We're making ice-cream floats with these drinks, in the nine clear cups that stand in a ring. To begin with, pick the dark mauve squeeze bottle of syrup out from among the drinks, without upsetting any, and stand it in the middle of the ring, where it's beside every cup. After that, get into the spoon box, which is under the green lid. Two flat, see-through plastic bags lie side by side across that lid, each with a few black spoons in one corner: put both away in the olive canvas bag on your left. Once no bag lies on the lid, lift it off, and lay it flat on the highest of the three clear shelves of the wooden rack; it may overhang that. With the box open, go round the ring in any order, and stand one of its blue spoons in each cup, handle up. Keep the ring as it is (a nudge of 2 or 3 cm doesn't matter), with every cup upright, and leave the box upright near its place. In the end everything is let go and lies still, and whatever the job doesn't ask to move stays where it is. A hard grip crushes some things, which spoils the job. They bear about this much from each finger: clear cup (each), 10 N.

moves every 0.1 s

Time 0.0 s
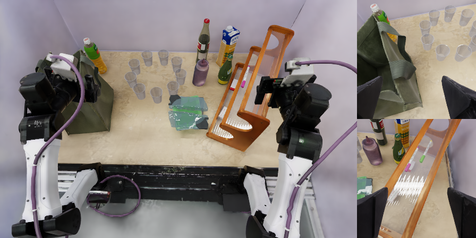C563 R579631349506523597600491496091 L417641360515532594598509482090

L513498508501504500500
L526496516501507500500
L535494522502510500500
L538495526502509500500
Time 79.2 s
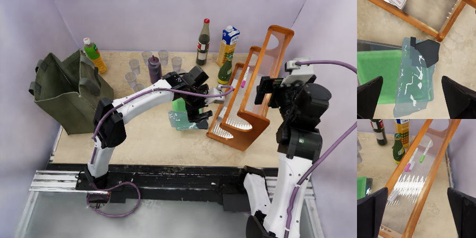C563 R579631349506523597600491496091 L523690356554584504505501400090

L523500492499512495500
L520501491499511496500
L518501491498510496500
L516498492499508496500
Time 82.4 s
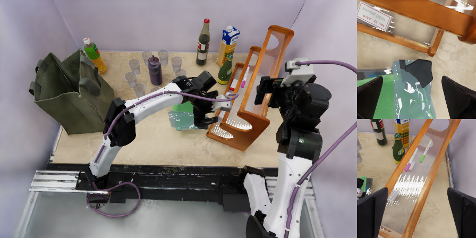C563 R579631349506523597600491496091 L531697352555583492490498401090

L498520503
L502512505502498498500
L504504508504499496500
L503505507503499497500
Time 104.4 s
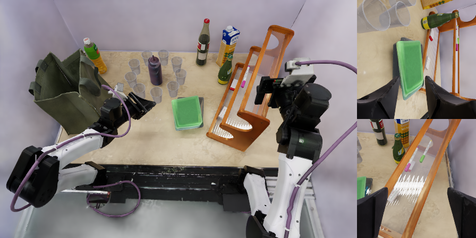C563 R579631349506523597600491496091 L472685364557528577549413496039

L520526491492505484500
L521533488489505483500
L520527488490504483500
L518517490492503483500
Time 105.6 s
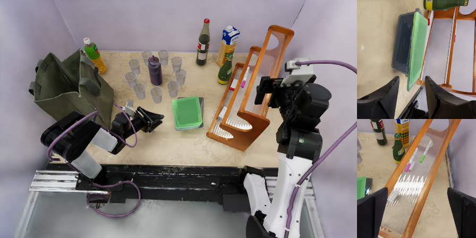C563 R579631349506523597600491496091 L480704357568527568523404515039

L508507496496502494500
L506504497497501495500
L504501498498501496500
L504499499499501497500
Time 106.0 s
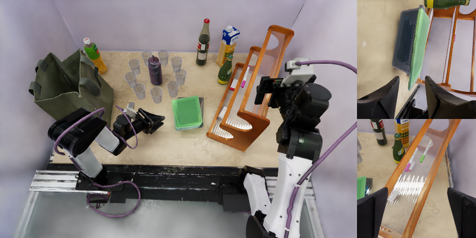C563 R579631349506523597600491496091 L481705356569526567520403517039

L503500499
L503502499
L503503499
L502503499
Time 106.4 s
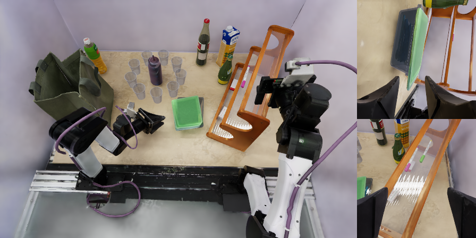C563 R579631349506523597600491496091 L482705356570525567519403517039

L502501499
hold
hold
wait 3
L508503508
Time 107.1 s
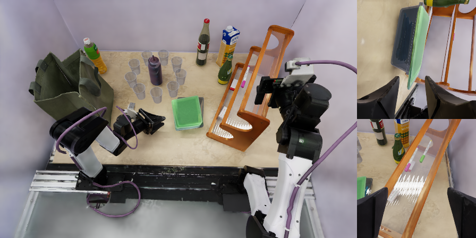C563 R579631349506523597600491496091 L482705356571526566519403518039

L515507515
L522509522
L523507528
L522502530503497498500
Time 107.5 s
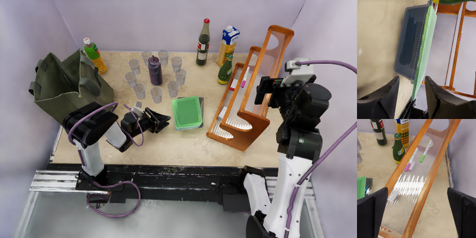C563 R579631349506523597600491496091 L489710359572528563520404520039

L521499530503497498500
L518497527503496499500
L514495523502497499500
L508497517501496500500
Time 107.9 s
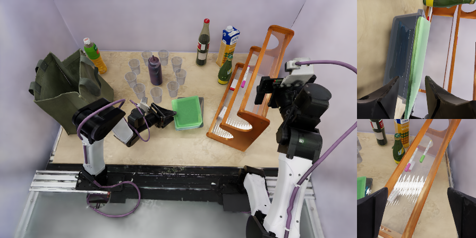C563 R579631349506523597600491496091 L495709366573524564517403516039

L504502513499497501500
L501506509498497502492
L500506507498497502492
L499505506499497502484
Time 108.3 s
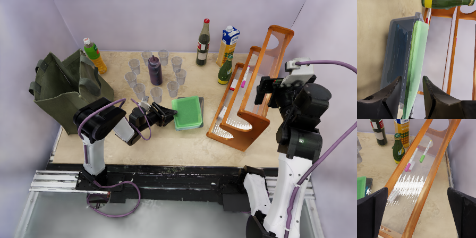C563 R579631349506523597600491496091 L496709367573524564517403516030

L499504506499497502484
L499504506499497502484
L499503506499497502487
L499503506499498501489
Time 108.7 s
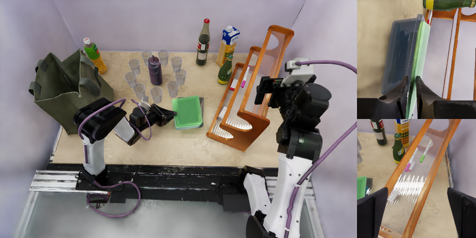C563 R579631349506523597600491496091 L496709368572524565518403517010

L499501505500498501492
L499503502499499501493
L497506500498499502494
L497507499498499502495
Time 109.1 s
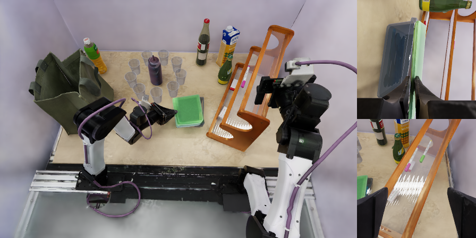C563 R579631349506523597600491496091 L496708369572523566517403515007

L497507498498499502495
L497498498499499500494
L496489498501499499494
L496473498503499497494
L496457497505500495494
L497443497505500494494
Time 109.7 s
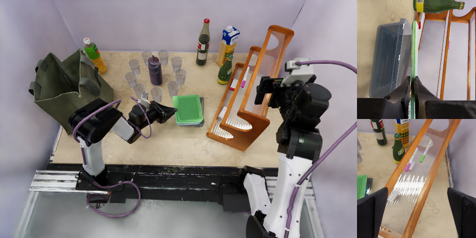C563 R579631349506523597600491496091 L496702369572520567515402513005

L497438496505501494500
L498454495504501495500
L499468496503501496500
L501482498502501496497
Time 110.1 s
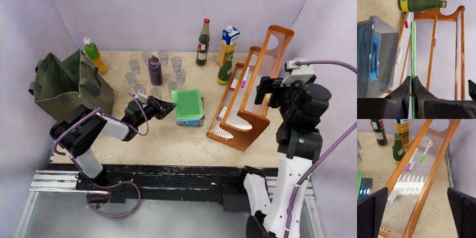C563 R579631349506523597600491496091 L495692368571518568513402512005

L501487499502501497497
L501483500504501496496
L501480500505501495496
L501480500505501495496
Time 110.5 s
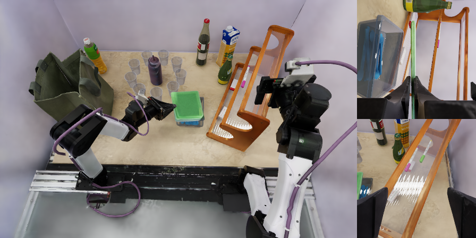C563 R579631349506523597600491496091 L495693368571520568514402514005

L502480499505501495496
L502482500505501496496
L502486500504501497496
L501493500503501498496
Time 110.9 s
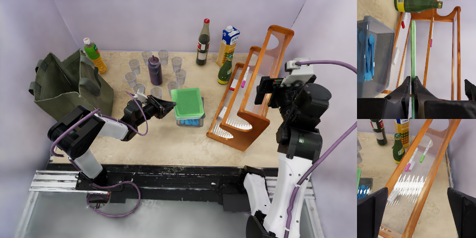C563 R579631349506523597600491496091 L495689369572515568511401510005

L501498500
hold
L501503499
L501504499
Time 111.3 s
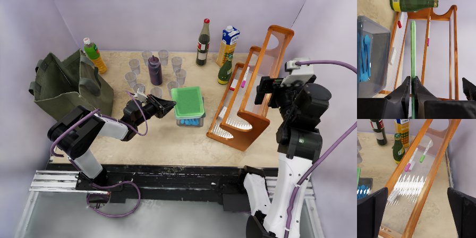C563 R579631349506523597600491496091 L496687368572512568509401508005

L501504499
L500504500
L500504500
L500504500
L500504500
L500504500
L509484504500505499496
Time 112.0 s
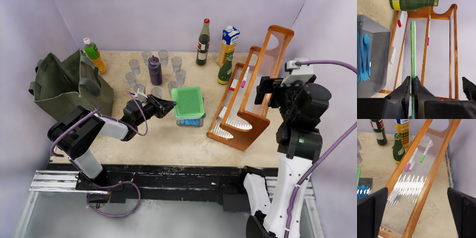C563 R579631349506523597600491496091 L496687368573513567509401508005

L519465507501511498496
L531447510502517497496
L535437511503520496496
L535438508502521497496
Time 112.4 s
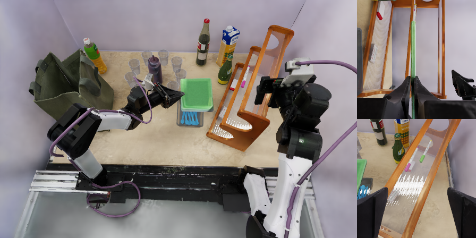C563 R579631349506523597600491496091 L506671373582505557505400502005

L534443505500522498496
L534449504498522499496
L534456505497522500496
L536465503495522502496
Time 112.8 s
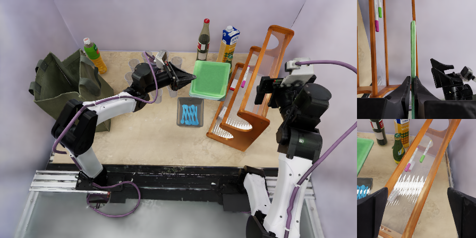C563 R579631349506523597600491496091 L517649376592496539498400495005

L538469501495522503496
L541479496495519503496
L543488494494516503496
L536501490494512504496
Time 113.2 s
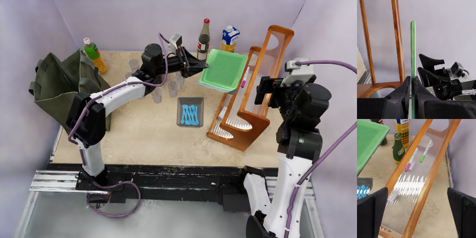C563 R579631349506523597600491496091 L528638377597494523496400494005

L539509490493508504496
L540512492494504504496
L534508496496501503496
L538508497496500502496
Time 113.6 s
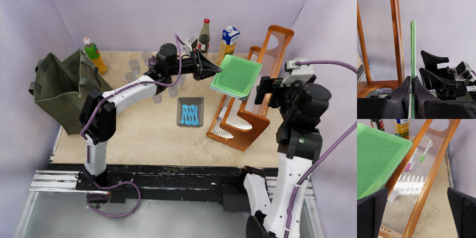C563 R579631349506523597600491496091 L540640373599497514497400497005

L539508498497498502496
L531506503497497501496
L533508502497496502496
L531510502497496502496
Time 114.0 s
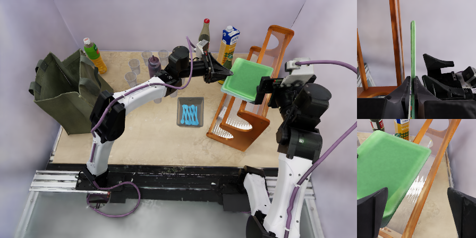C563 R579631349506523597600491496091 L550641371599497513497400498005

L528506504498496502496
L526508502498496502496
L523510502497496502496
L520510503498496502496
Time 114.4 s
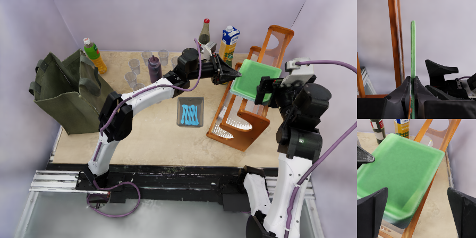C563 R579631349506523597600491496091 L557642370599497514497400498005

L518509504498497502496
L512507504498497502496
L509507504498497502496
L507508503498497502496
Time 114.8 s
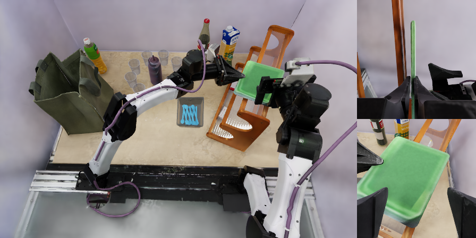C563 R579631349506523597600491496091 L560644371599497515498400499005

L508509502499497501496
L509511501499498501496
L510512501
L508508502
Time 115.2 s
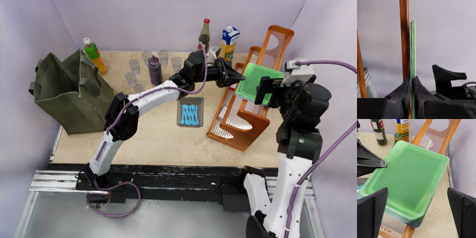C563 R579631349506523597600491496091 L562647370599499515499400500005

L506504502
L504498502
L504498502
L504498502
L504498502
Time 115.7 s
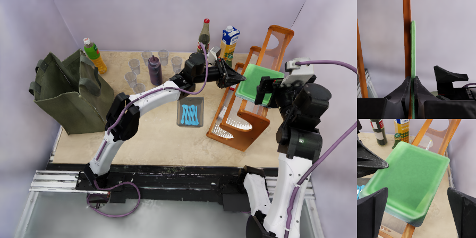C563 R579631349506523597600491496091 L563648371599499515499400500005

L503499501
L502500501
hold
hold
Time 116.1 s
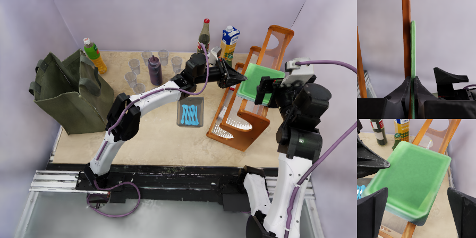C563 R579631349506523597600491496091 L563648371599499517499400500005

hold
hold
hold
L499500500500500500540
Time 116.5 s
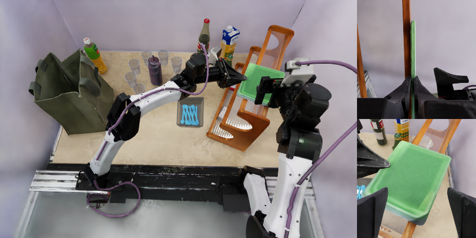C563 R579631349506523597600491496091 L563648371599499517499400500007

L499499500500500500540
L500500499500500500540
L500500500500500500527
L500500500500500500523
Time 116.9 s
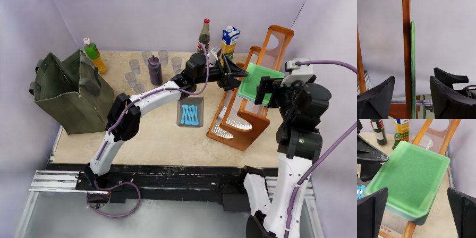C563 R579631349506523597600491496091 L563648371599499517499400500060

L500500500500500500514
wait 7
L493500509500498500500
L487500519500496500500
L479500530500494501500
L473500539500492501500
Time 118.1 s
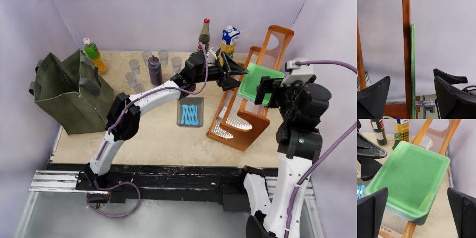C563 R579631349506523597600491496091 L562648374598498519498400500067

L474500537500492501500
L472503537499491504500
L471505533499490507500
L478505523499493507500
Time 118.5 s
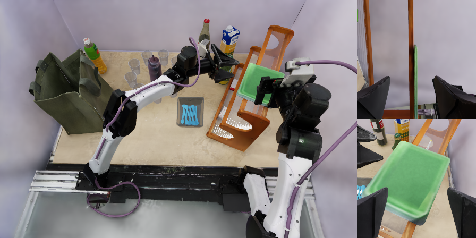C563 R579631349506523597600491496091 L555649385596501527501400500067

L478511517498492513500
L476513512497492518500
L474520504496492523492
L471521498496492526492
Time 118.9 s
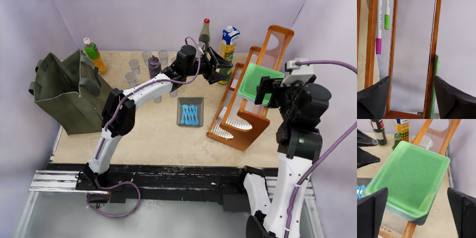C563 R579631349506523597600491496091 L551659389593517533517402504063

L469520492497494527487
L468524487496495528492
L468531483495496529487
L468536480494497530492
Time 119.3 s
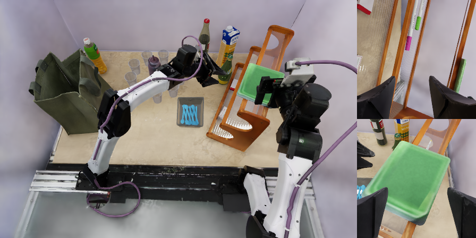C563 R579631349506523597600491496091 L544668388584540536540409509049

L466537478494497531487
L465535476494498530492
L465530474494499530487
L464527474494499530492
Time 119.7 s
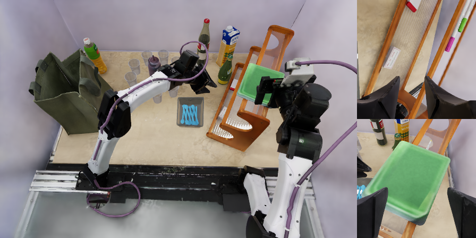C563 R579631349506523597600491496091 L537682383569564535563424515035

L462525476495499530486
L461529478494498530491
L459538478493498532491
L459544479492497533500
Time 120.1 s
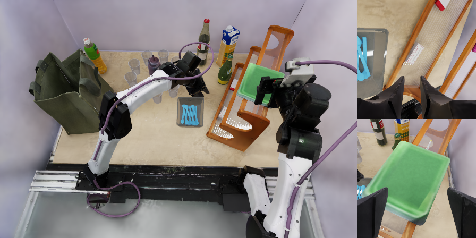C563 R579631349506523597600491496091 L530686380552578535578440516023

L461551481491498533500
L463555481490498532500
L466551482490498529500
L469542483492498525500
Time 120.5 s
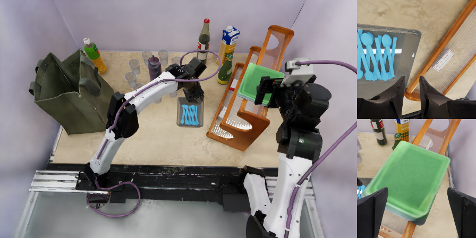C563 R579631349506523597600491496091 L524698377532589532590461520022

L473531484493499521500
L477525485494499517500
L479521487495500515500
L480521487495500514500
